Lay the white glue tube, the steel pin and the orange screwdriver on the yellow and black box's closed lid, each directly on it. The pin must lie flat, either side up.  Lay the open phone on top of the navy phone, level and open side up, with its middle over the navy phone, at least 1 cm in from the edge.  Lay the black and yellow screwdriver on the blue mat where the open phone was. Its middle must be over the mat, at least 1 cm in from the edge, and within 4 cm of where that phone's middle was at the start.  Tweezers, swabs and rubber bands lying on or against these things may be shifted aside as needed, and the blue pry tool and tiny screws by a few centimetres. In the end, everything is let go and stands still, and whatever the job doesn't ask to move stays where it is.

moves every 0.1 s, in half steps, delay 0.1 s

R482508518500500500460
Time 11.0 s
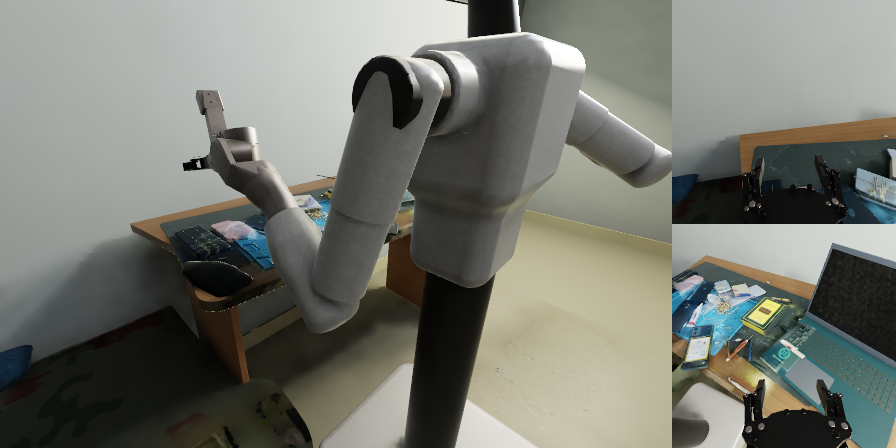C525 R589549510424558529537501593071e663540421 L413547450441526577580502560071e496574348

R464516533500500500460
R434528551499500498464
R415536560499500498483e497500590
R402540556498500499493e491500596
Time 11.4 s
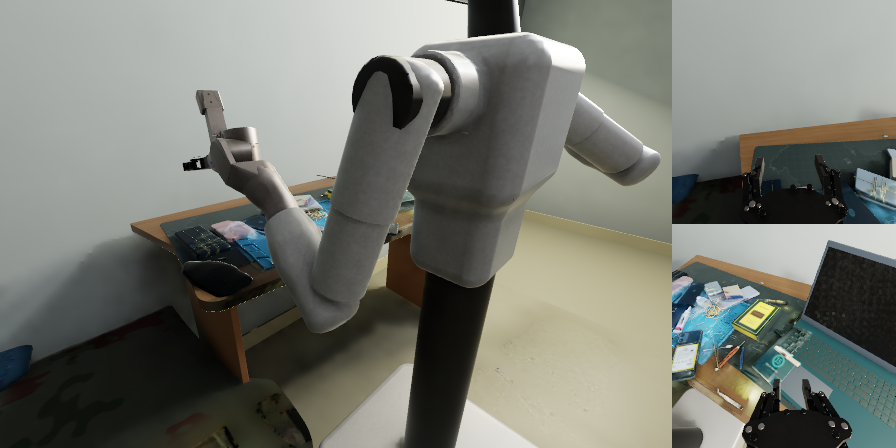C525 R581553518425559531539501592028e663541429 L413547450441526577580502560071e496574348

R399544548495502497500
R394544535494504493500
R389544526496504493500
R386544508493506492500
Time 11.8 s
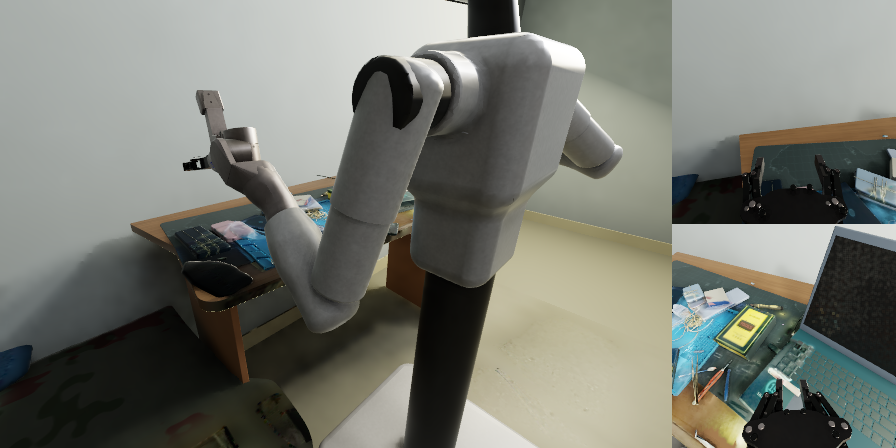C525 R561563528429563532543502590024e658543447 L413547450441526577580502560071e496574348

R389546497491512490500
R392538473490516486500
R392530452487518485500e411538566
R404506422485522484500e431500577
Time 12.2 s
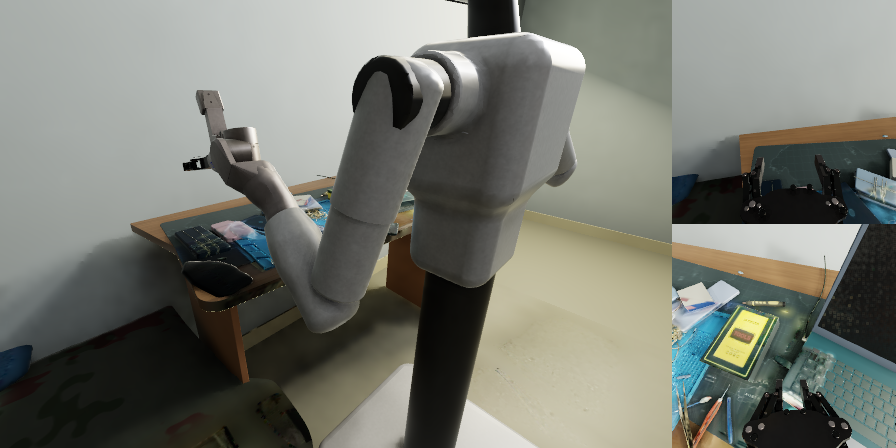C525 R542574527440572534553504585024e644551460 L413547450441526577580502560071e496574348

R436508402481530472500e428480590
R464530369474536462500e441454598
R486552339469542453500e455368645
R525576315465546444500e456298669
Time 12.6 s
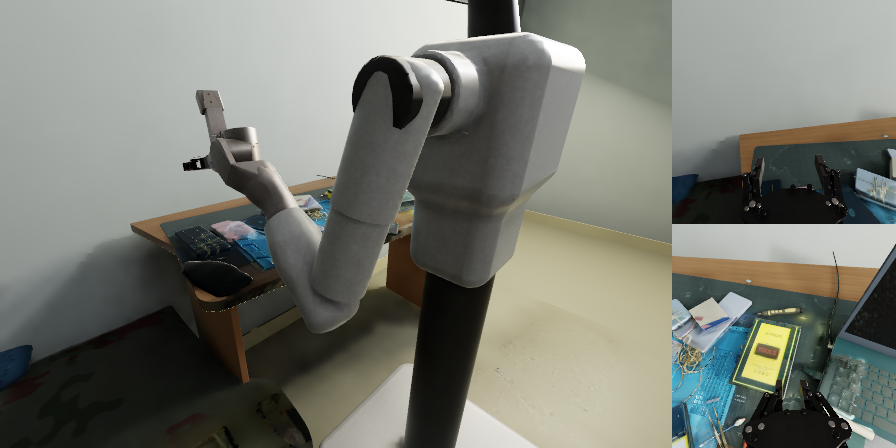C525 R528572517443574536562510578024e636550470 L413547450441526577580502560071e496574348

R583602315461550432500e442258665
R628610354467554430500e442268629
R657610383471560429500e442288602
R663596429480556437500e460324570
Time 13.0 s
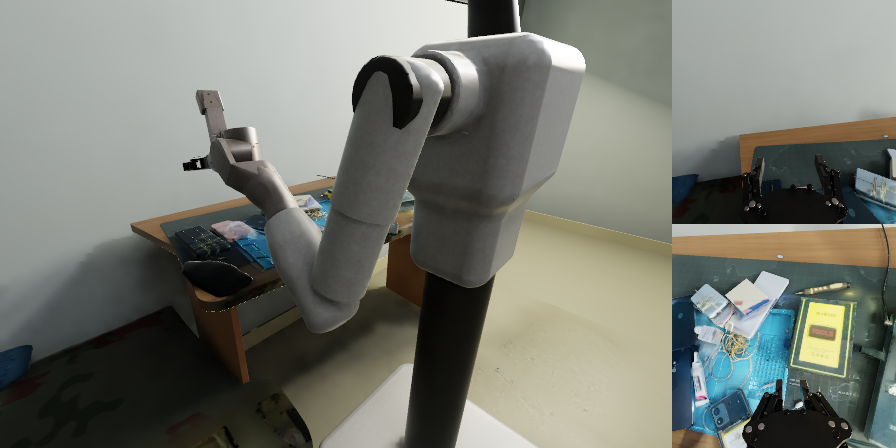C525 R518576493452583527566515574024e628532488 L413547450441526577580502560071e496574348

R656574469488550445500e478362546
R629550498496540459500e493402525
R576520511502522477500e501444510
R522500510503506495500
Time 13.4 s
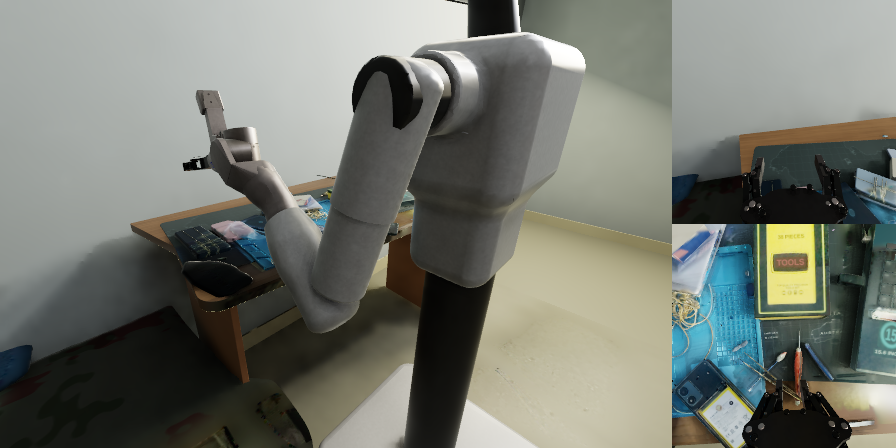C525 R537587486480594527582501557024e623515495 L413547450441526577580502560071e496574348

R501496504
hold
hold
hold
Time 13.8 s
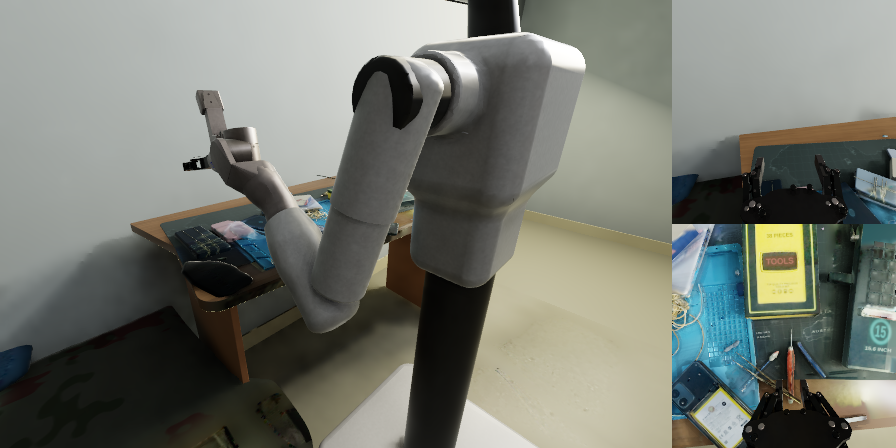C525 R538587486481594529583500555024e624513496 L413547450441526577580502560071e496574348

R498514509
R496528516
R496540516
R495542510
R495532506
